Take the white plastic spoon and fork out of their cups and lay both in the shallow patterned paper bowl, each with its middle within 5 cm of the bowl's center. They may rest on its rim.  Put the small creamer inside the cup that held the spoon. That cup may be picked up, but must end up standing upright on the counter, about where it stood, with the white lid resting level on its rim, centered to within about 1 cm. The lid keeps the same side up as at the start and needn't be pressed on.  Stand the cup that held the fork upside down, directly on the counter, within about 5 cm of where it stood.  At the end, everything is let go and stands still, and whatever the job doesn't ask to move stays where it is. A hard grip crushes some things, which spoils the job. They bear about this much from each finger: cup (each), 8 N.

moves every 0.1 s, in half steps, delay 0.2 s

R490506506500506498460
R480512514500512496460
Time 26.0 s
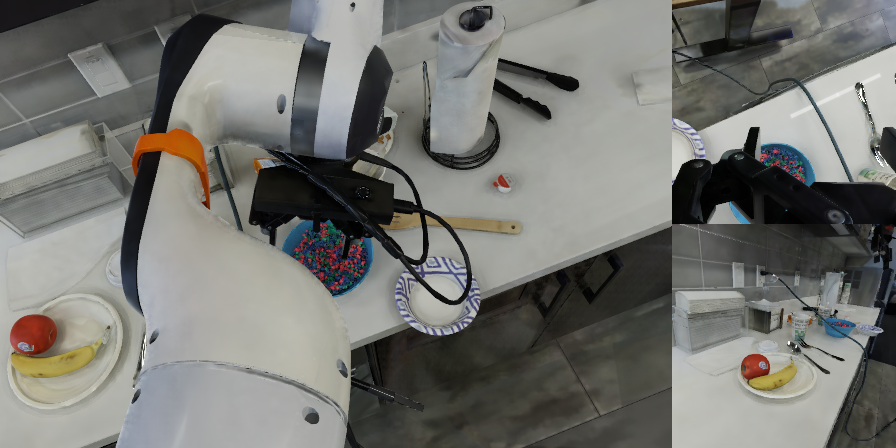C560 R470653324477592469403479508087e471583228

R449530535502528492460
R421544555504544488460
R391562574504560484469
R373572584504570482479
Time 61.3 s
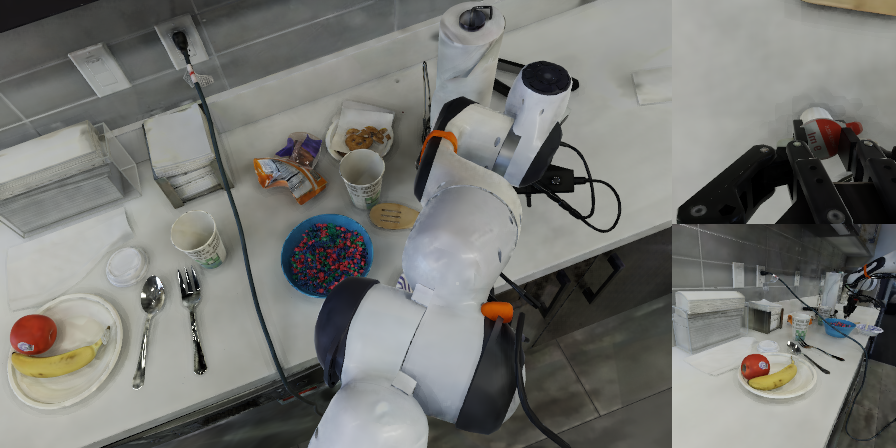C560 R557734399502599514400501506027e501636287

R498500498500500502473
R496500496
R496500498
R496500498
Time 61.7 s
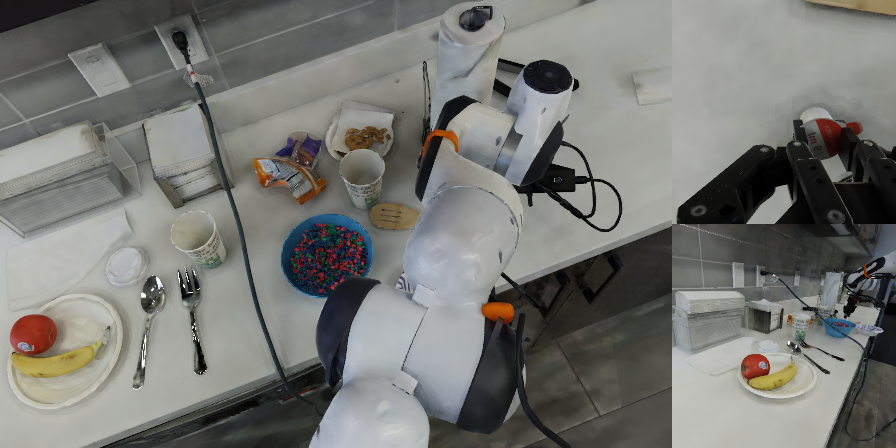C560 R557734399501599514400501506027e502637287

R496500498
R496500498
R496500498
R498500498
R498500496
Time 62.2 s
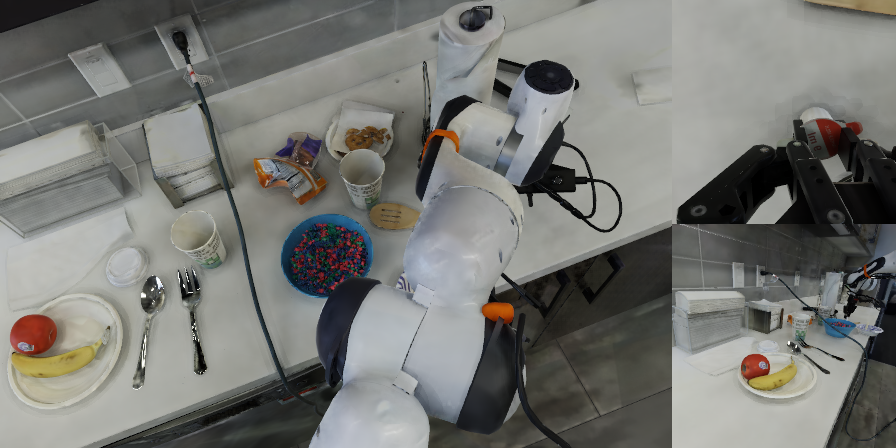C560 R557734399501599514400500506027e502637287

hold
hold
hold
hold
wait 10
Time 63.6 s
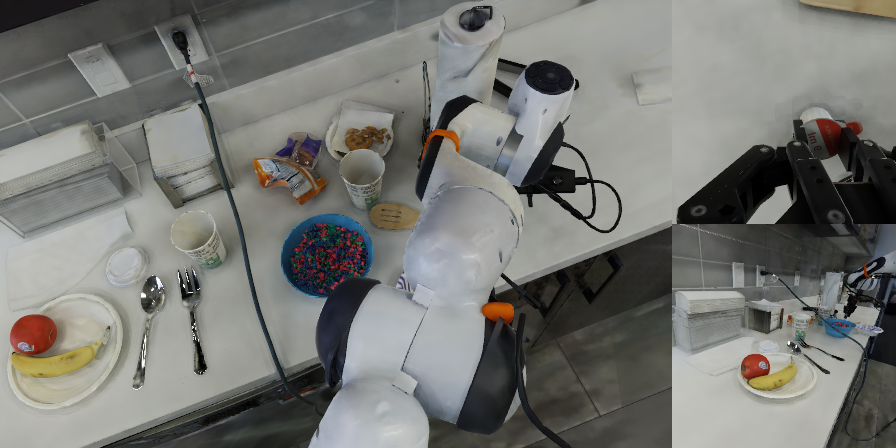C560 R557734398501599514400500506027e502636287

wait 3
R502484504
R502468504
R502430504
R500392504
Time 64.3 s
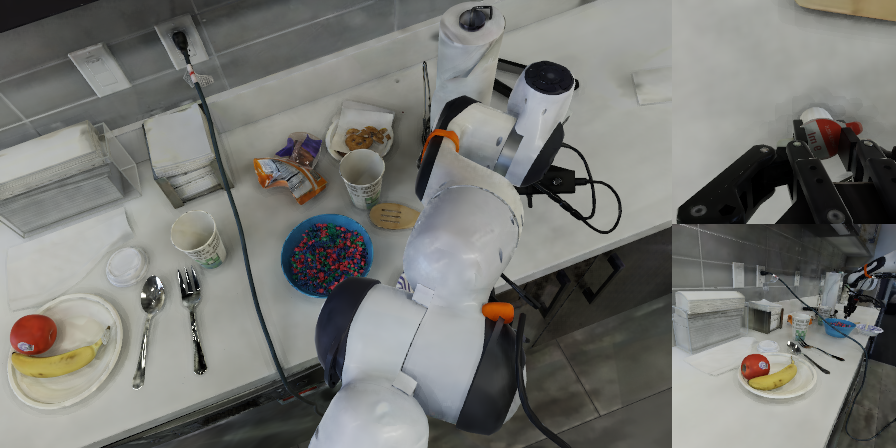C560 R557734398501599514400500506027e501635287

R498354500
R496330500
R486320500
R476322502496500498490
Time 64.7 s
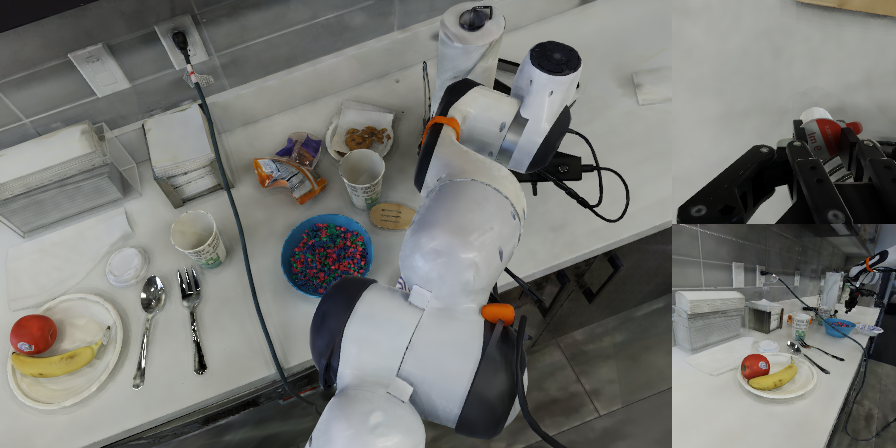C560 R556715398500599514400500505027e500628284

R448342505
R424362507494500498490
R390404508492500498490
R366436506488500496490
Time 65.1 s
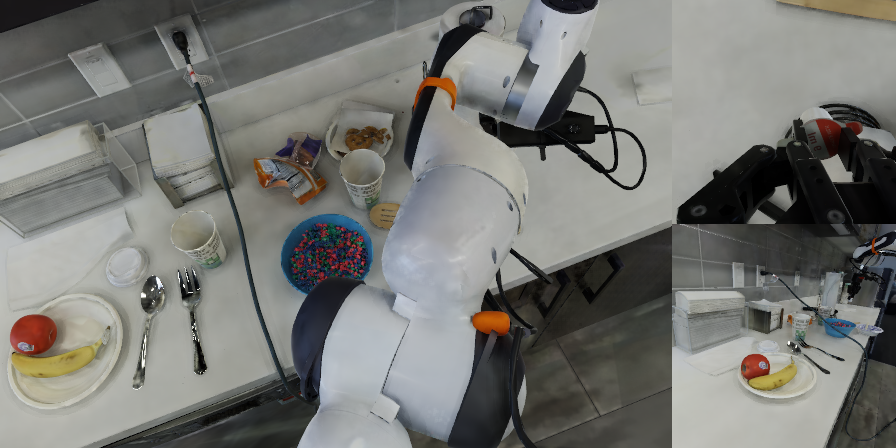C560 R548692398499599513400498503027e495620281

R350478500488500494490
R344508492486500494490
R346530486486500492490
R352540486488500492490
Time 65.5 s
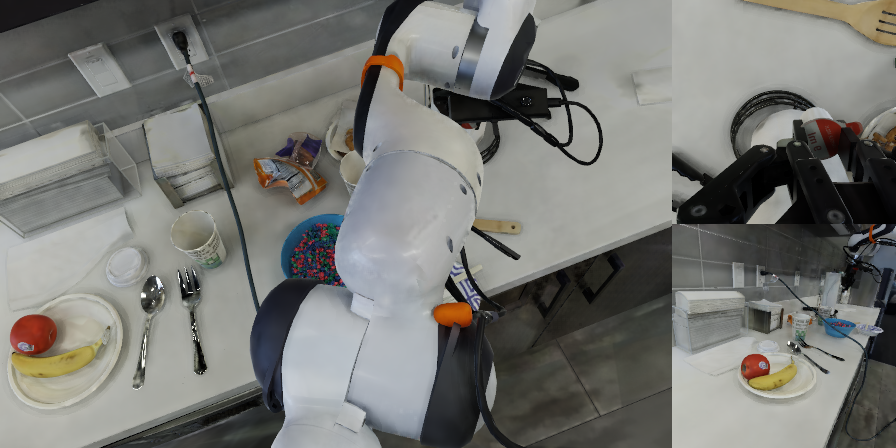C560 R527688400496600509400496500027e488615280

R358542488490500490490
R360542492492500490490
R378532494494502492490
R394524498496502492490
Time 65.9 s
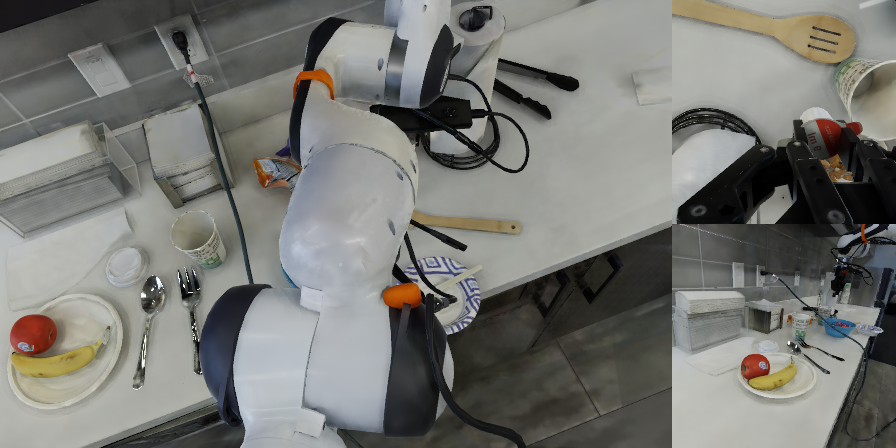C560 R499697398496600501400496496027e479612280

R430512501498504492490
R458504505500504492490
R486494506502504492490
R502488508504504492490
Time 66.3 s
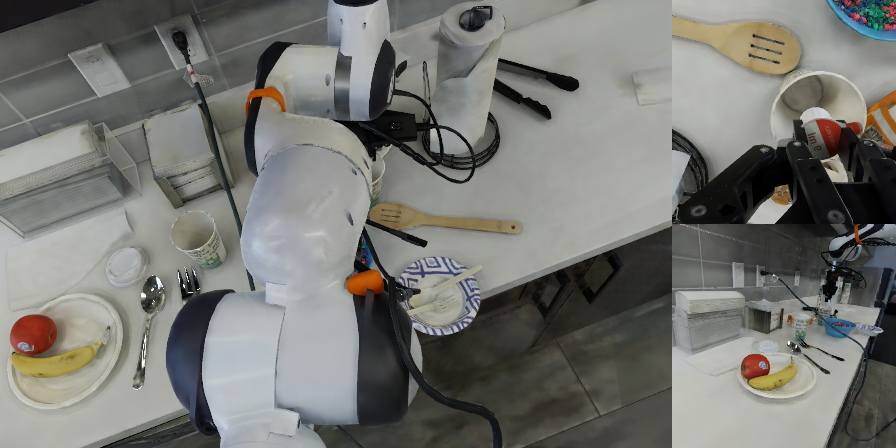C560 R486702397496600498400496495027e474611280

R508486510504504492490
R510484510504504492490
R510486510504504492490
R508486510504504492490
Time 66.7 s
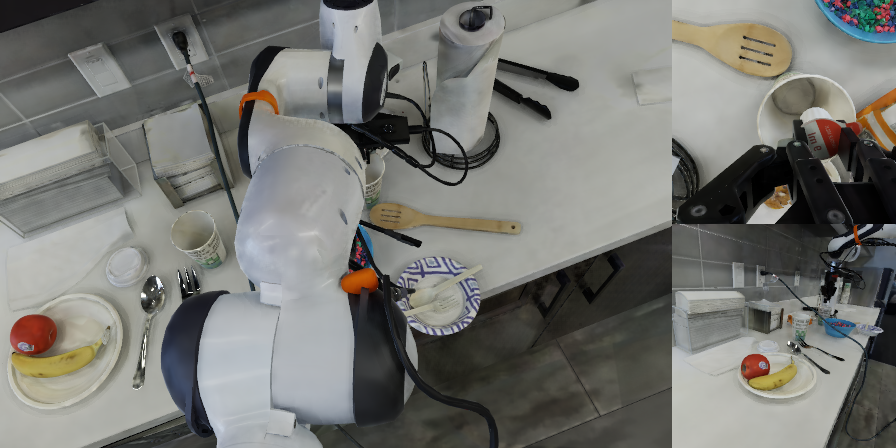C560 R485702397496600498400496495027e473611280

R506488510502504494490
R500492506
R500496506
R500498504
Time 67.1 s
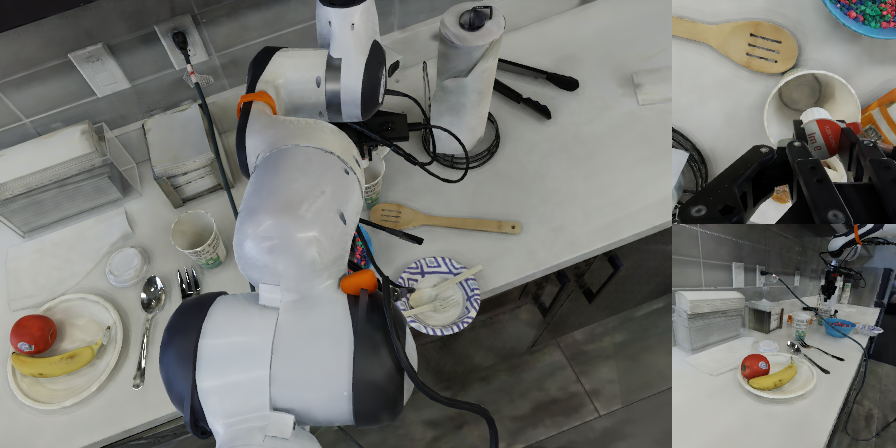C560 R486701397499600499400499497027e473610280

R502500504
R502500504
R500500504
R500500504
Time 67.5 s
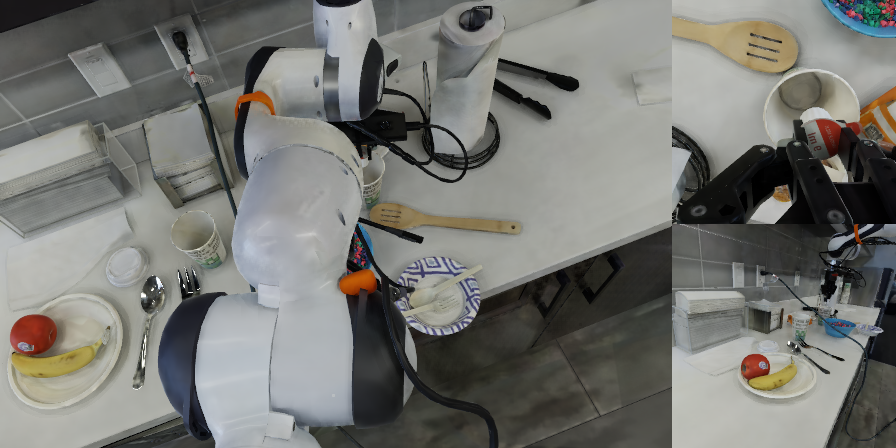C560 R486700398500600500400500497027e473610280

R500500504
R500500504
hold
hold
R500504502
R500504500
R500504500
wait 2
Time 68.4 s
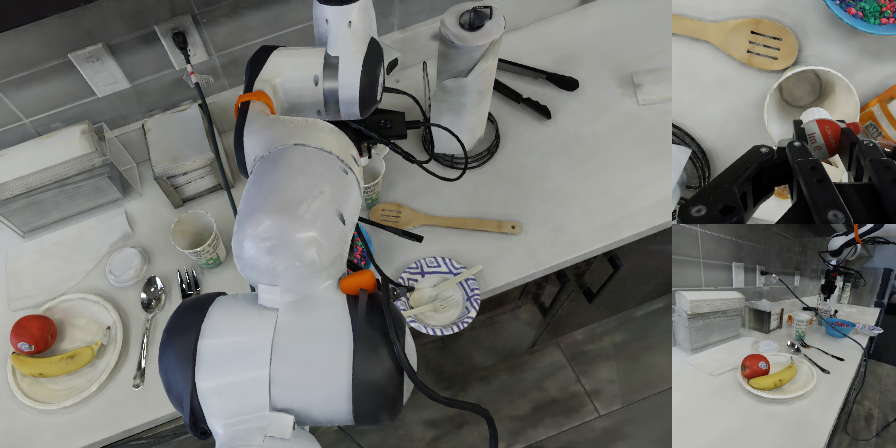C560 R486700398500600500400500497027e473611280

hold
hold
hold
hold
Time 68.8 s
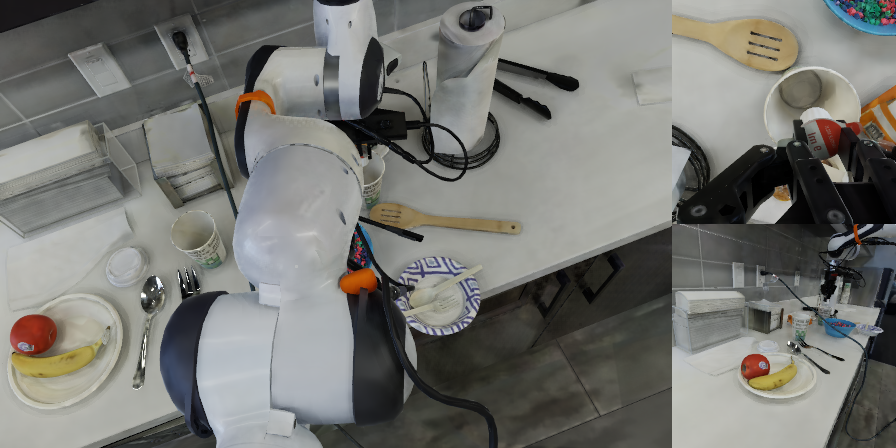C560 R486700398500600499400500497027e473611280

R500512500
R498526500
R496552500
R496574502
R496582504
R496582502
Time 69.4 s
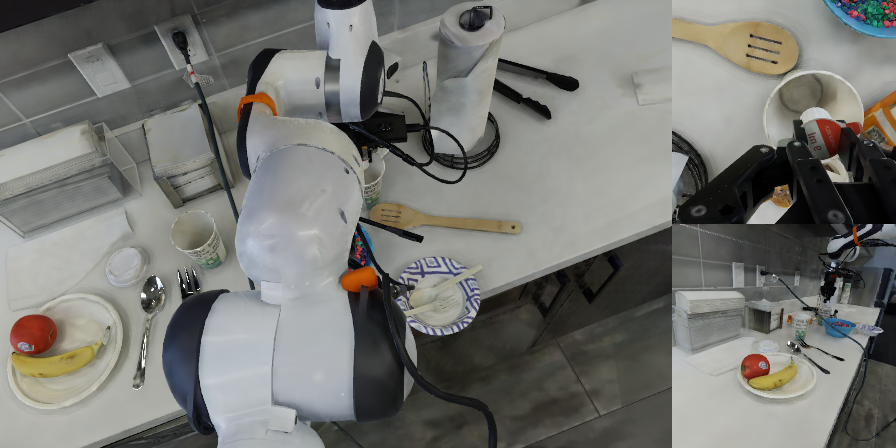C560 R486707398500600498400500497027e473613282

R496566500
R496550498
R496536498
R496528496
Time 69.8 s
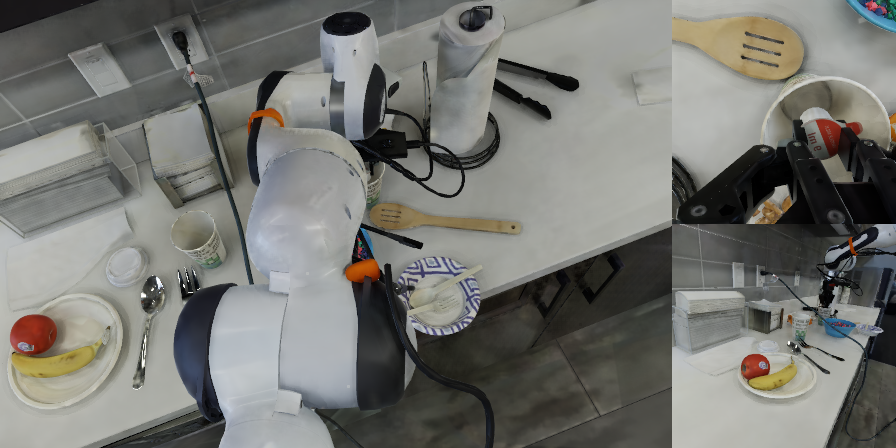C560 R486716398500600497400500497027e474616284

R496518496
R496512496
R496506496506500500514
R496504496506500500507
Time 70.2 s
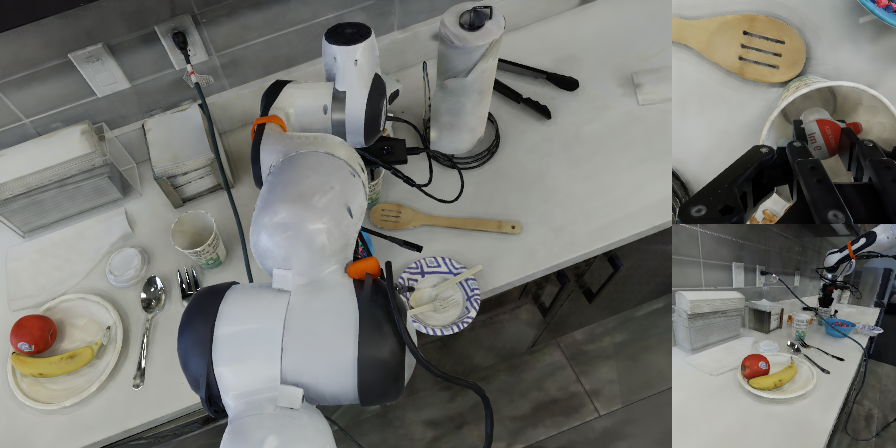C560 R486719398500600497400500497027e474617285

R494504496504500500507
R494502490
R496502488
R496502488
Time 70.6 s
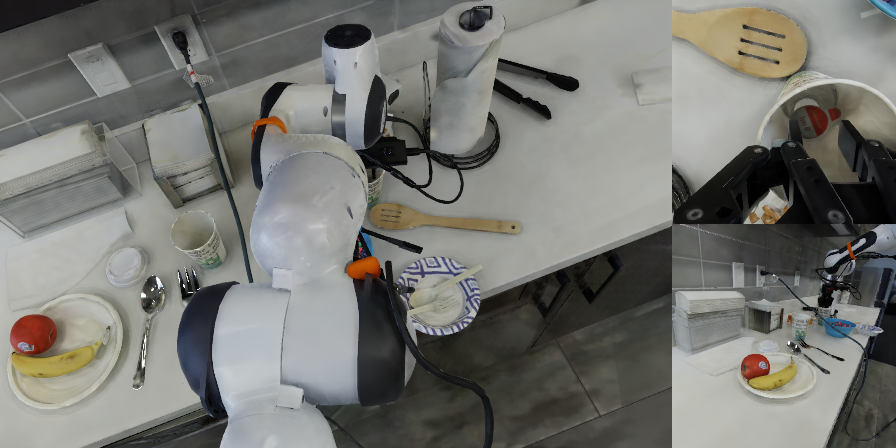C560 R486719399500600499400500497034e474617285

R498502490
R498502492
R500502496
hold
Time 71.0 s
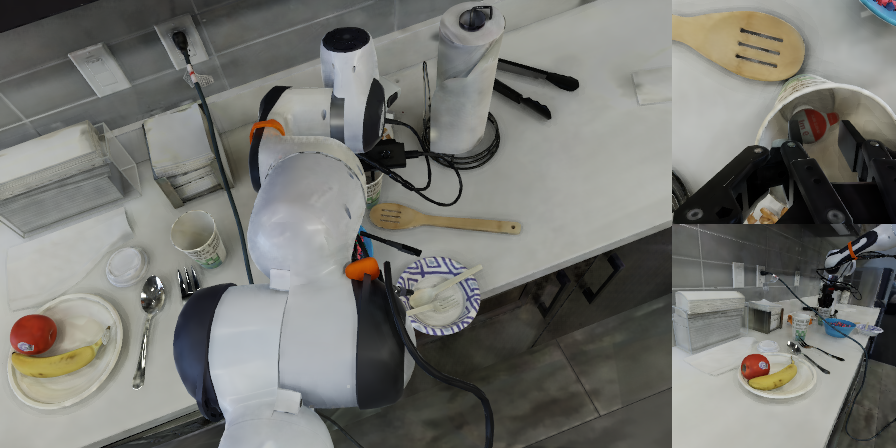C560 R485720398500600500400500497034e474616284

R500482500
R500464502
R500430502
R500398502
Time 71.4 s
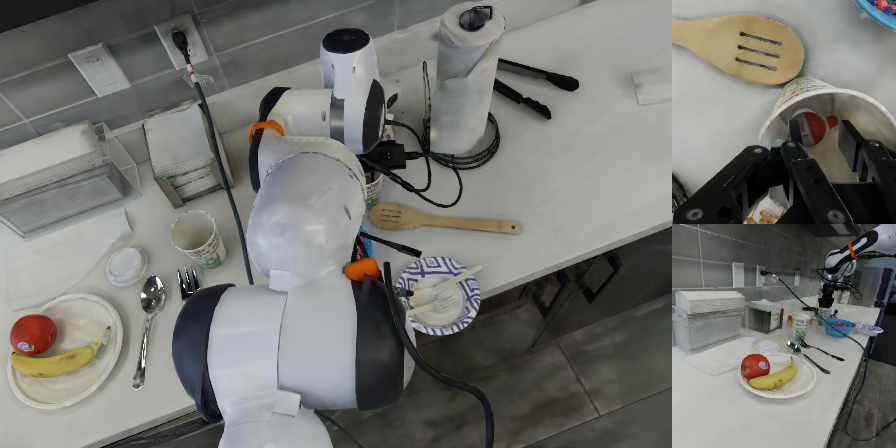C560 R486719398500600500400500497034e473614283

R484382490
R466378485
R423398459502500500500
R387420436
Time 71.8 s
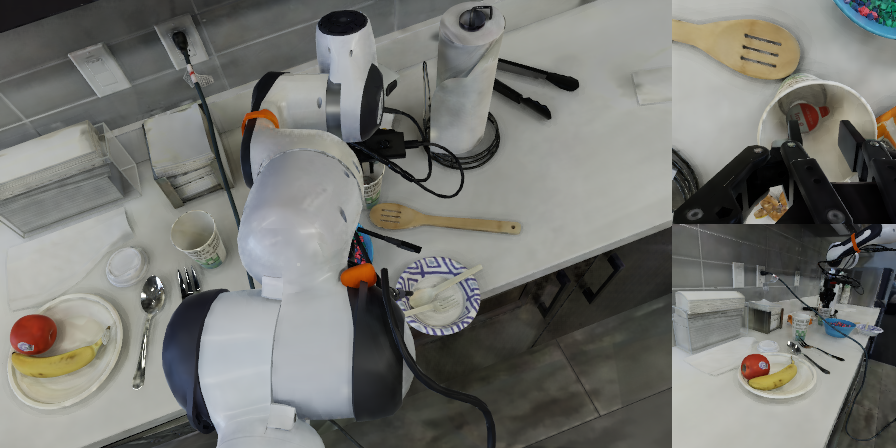C560 R483705396500600500400500497034e471609278

R357446410502502500500
R344460398
R341470400506502500500
R343474404508500500500
